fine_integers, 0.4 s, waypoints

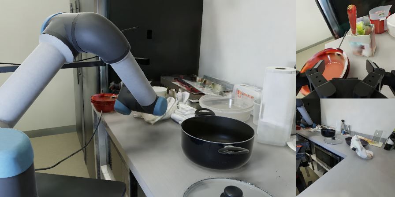R 839 215 107, 64 62 -45, 54 -78 -32, 85. Camera -318 -477 455, 87 41 -27, 43 -90 0
83869,21458,10749,-22311,-4649,-11882,8491

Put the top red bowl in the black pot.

85474,23268,9566,-22535,-4836,-11575,2951
